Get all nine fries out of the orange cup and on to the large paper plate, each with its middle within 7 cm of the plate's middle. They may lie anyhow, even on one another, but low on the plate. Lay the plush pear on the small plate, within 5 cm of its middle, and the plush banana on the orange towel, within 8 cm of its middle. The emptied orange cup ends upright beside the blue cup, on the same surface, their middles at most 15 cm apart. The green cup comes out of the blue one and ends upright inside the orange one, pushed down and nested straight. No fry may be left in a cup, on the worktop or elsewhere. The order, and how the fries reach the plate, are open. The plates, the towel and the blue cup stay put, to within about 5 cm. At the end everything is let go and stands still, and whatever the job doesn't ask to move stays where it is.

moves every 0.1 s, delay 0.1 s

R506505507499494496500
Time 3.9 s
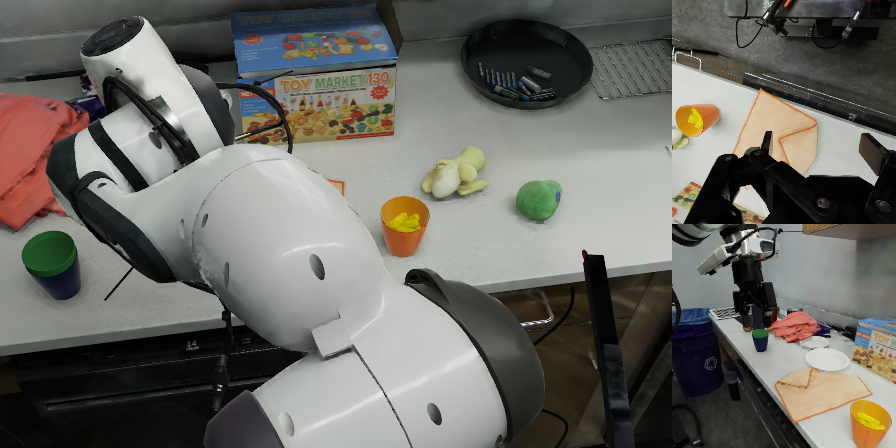C550 R461702410523597504411523460087e503613305

R512510513497489492500
R519515521496483487500
R523517526494480485500
R523518530493478484500
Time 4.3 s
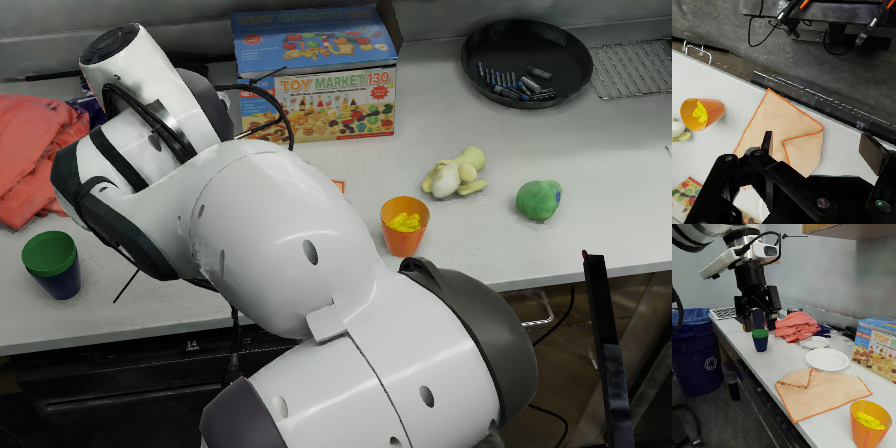C550 R465705412530595504417528451087e501613308

R523516533492478484500
R523515535492478484500
R524515536491478484500
R524515536490479484500
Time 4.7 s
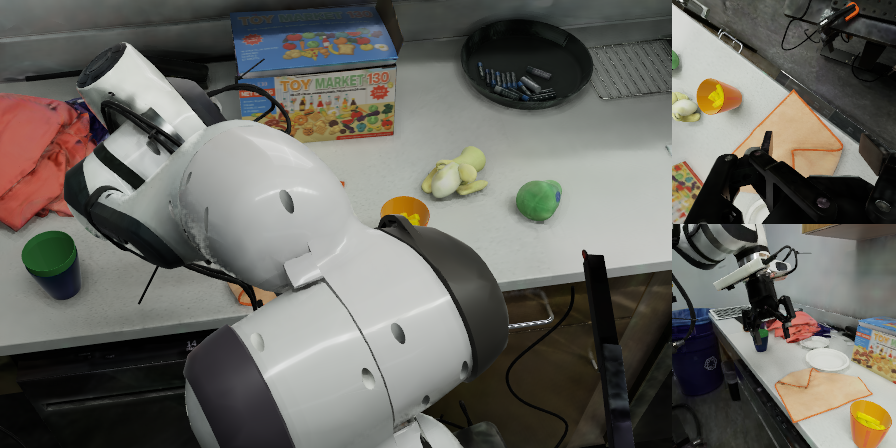C550 R472711419544590505435535432087e498612317

R524515536489479484500
R524515535488480483500
R524514535487480483500
R524514534486481483500
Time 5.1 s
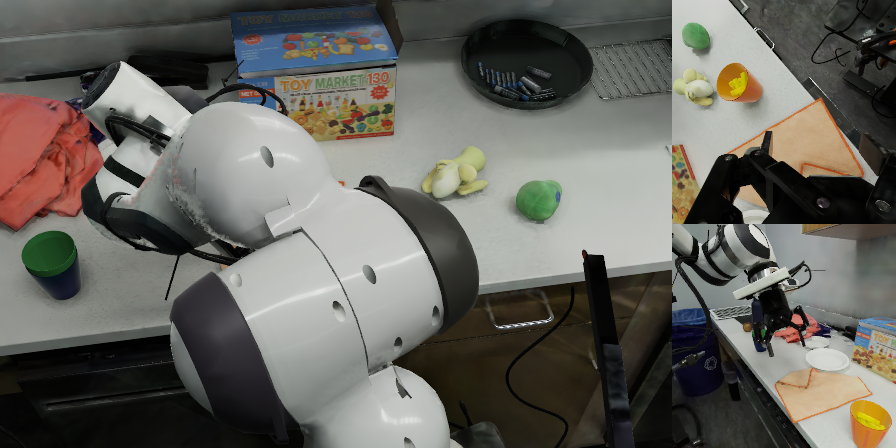C550 R479717427557582507457536417087e494613327

R525513534485482483500
R525513534484483482500
R525513534484484482500
R525514535484484482500
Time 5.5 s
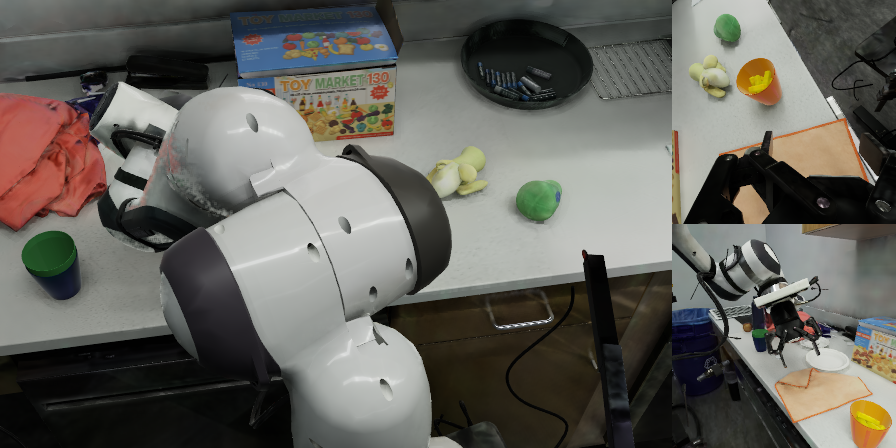C550 R486722434568573507479529407087e491615338

R524513534484486483500
R518509527488490487500
R515507525489492489500
R514504523490492490500
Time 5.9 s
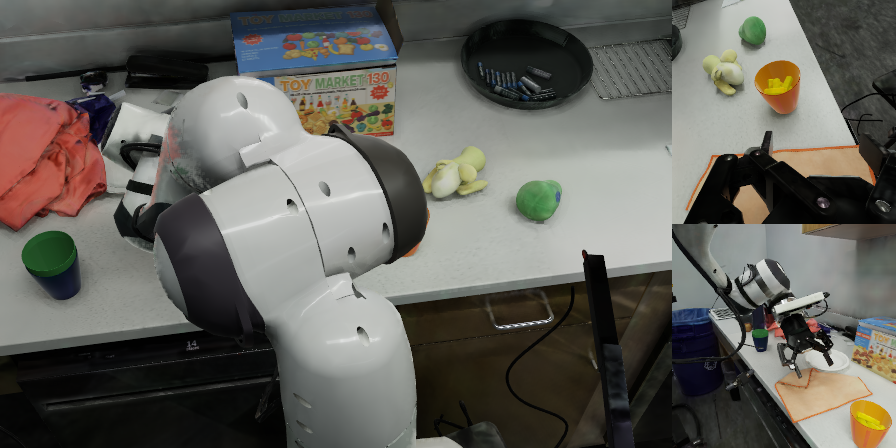C550 R492727441578563507495517402087e488619348

R513502521490493491500
R512501519492494492500
R510500517494495493500
R509499515495496494500
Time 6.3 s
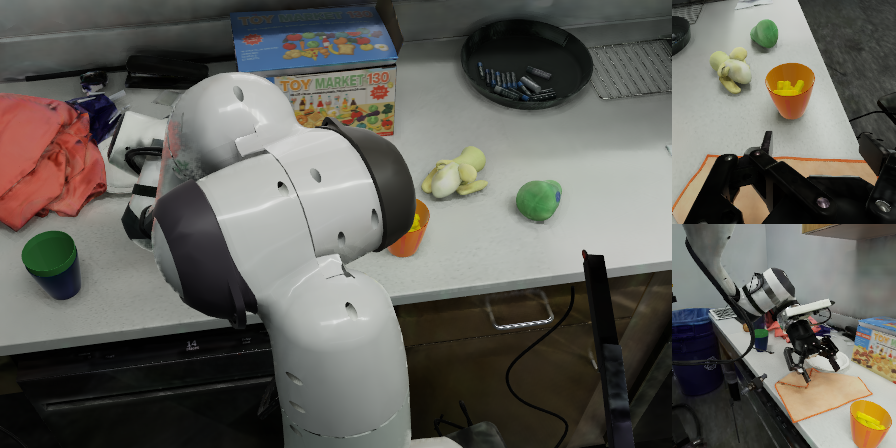C550 R495730445582557507503508400087e486622354

R509499514495496494500
R509499514495496494500
R509499515495496494500
R508499514495497495500
